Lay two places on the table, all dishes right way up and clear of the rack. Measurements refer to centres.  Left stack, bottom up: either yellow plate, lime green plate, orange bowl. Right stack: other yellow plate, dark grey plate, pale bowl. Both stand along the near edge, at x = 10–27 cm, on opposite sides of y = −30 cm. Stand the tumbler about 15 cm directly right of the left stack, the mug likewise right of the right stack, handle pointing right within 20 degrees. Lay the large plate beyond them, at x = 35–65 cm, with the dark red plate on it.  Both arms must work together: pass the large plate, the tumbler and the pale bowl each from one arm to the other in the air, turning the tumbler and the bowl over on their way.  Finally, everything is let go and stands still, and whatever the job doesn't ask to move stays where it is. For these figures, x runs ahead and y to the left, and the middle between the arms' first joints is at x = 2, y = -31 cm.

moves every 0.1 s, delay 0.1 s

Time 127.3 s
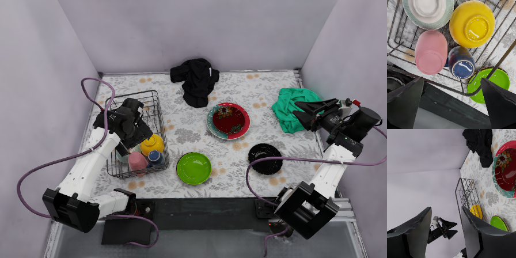C560 R588663369454517587512598488042 L441693347481592534575491566081

L484522477487490502500
L485521478487490502500
L486520479488491502500
L489518480488493502500
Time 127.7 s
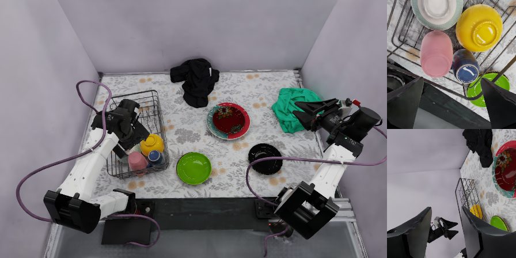C560 R588663369454517587512598488042 L438695346479593531570492571081

L491517480489495502500
L493515481489496502500
L493515481489496502500
L493515481489496502500
L493515481489496502500
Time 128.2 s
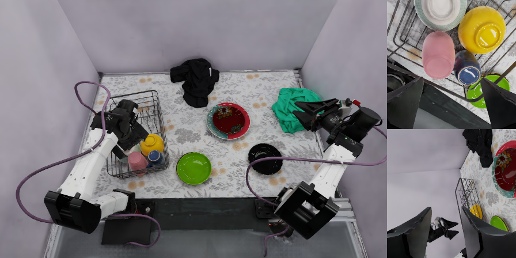C560 R588663369454517587512598488042 L437696346478593530569493572081

L494513482490497502500
L496509486492498502500
L498505490495499501500
L499503495496499501500
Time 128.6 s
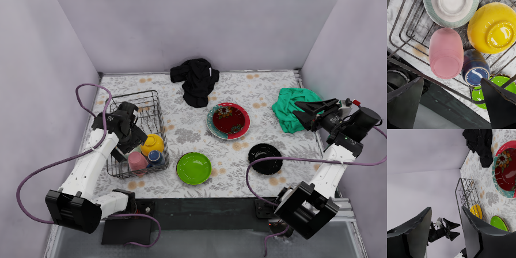C560 R588663369454517587512598488042 L436698342477594523567498574081

L499502498
hold
hold
hold
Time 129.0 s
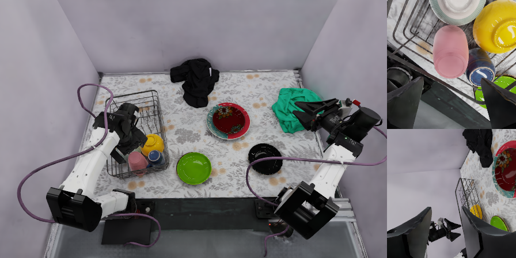C560 R588663369454517587512598488042 L436699341476595520566501575081

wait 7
L498508502502500501500
L497517502502500503500
L497526501501500503500
L497528502502500502500
L499523505503501501500
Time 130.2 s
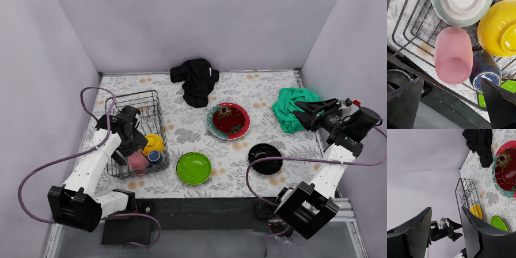C560 R588663369454517587512598488042 L435705340474595517566504575081

L499514506505501501500
L499511506504501501500
L499511504504501501500
L498512502
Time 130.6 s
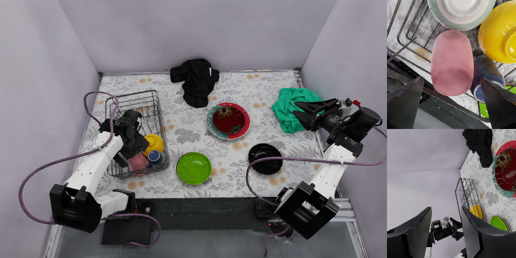C560 R588663369454517587512598488042 L435709341475595519566502575081

L498512501
L498510501
L499510502
L498510501
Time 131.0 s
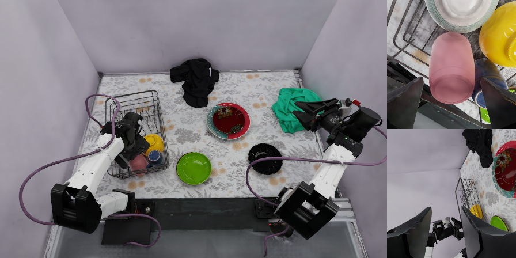C560 R588663369454517587512598488042 L435713341475595519566502575081

L498507501
L498505501
L498502501
L498502501
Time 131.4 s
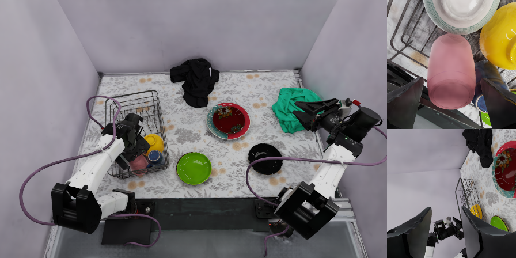C560 R588663369454517587512598488042 L435714341475595520566502575081

L498502500
L498502500
L498502499
hold
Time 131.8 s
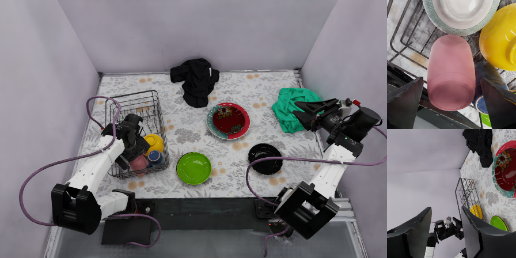C560 R588663369454517587512598488042 L435714341474594521566501575081

hold
hold
hold
hold
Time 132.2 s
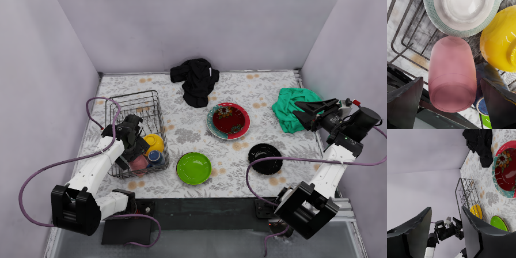C560 R588663369454517587512598488042 L435714341474594522566501575081

hold
L501500500499500500460
L501500500499500500460
L500500500499500500460
L500500500499500500460
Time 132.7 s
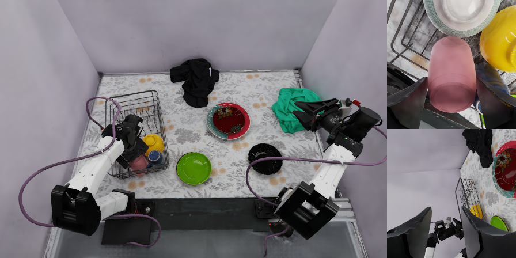C560 R588663369454517587512598488042 L435714341474594522566501575067

L500500500499500500460
L501500500499500500460
R497500500501499500500 L500488499
R495500501 L499476499498500500490
R491500502501497501500 L499462499497500501490
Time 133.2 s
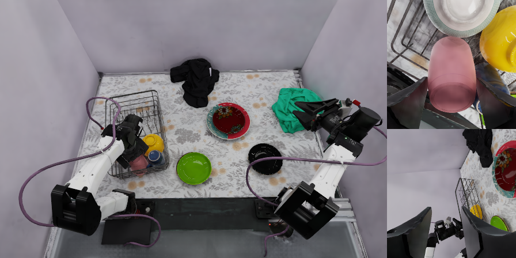C560 R588663369454517587512598488042 L435713341474594521566502575067

R487500502501496501500 L499452497497500501490
R487501502501496501500 L498457495497500501490
R485502502501495501500 L501458493497503498490
R483502502502495501500 L504458493498507494490
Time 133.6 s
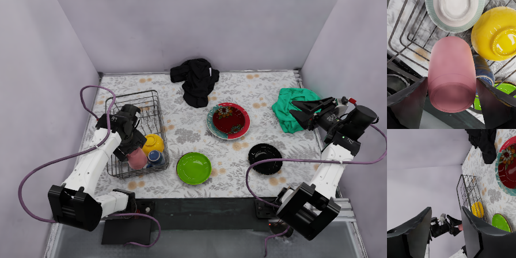C560 R584663370450516585511599489042 L435700343474594522567501575067

R484501501502495500500 L507462494499508493490
R481501501502494501500 L509463496504509488490
R479499502503494500500 L510465496508509485490
R474501502503492501500 L512466497513508481490
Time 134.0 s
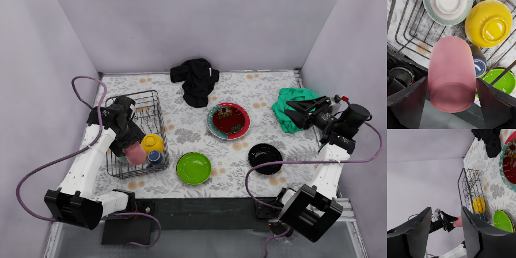C560 R578663370444514581511599490042 L436690343482595525572495569067

R472501501503492501500 L515463499518508478490
R474501501503492501500 L522467502520509477490
R474500501503493501500 L528470507520510476490
R474500501503493501500 L536474514520511475490
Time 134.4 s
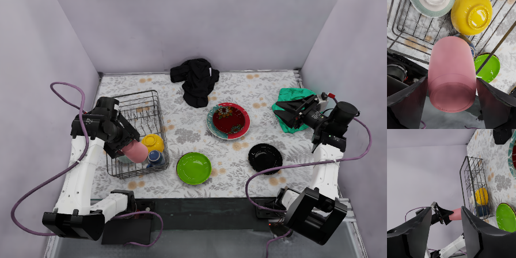C560 R569664370434512575510599493042 L439682341500592539572473564067

R474501500503493501500 L540477517520512474490
R474501500503493501500 L544482519519512474490
R475502500502493501500 L546484520518513473490
R474502500502493502500 L549483522519513473490
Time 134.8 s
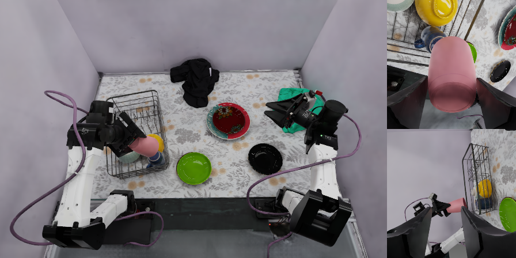C560 R560664369427510567509600495042 L448680344521584550570451552067

R475503500502493502500 L553481523519514472490
R475505500502493502500 L556480522519514471490
R475505500502493502500 L556478521519515470490
R475505499502493502500 L554477520519515470490
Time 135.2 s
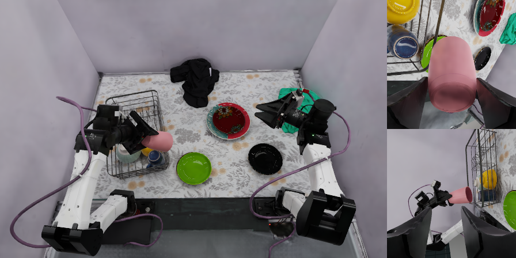C560 R551664367419507559507600498042 L460681348543572554564433538067

R475505499502493502500 L553475519519516470490
R475506499502493502500 L551473518519516469490
R475506498502493502500 L549471516518517468490
R475507498502493502500 L545473514517517469490
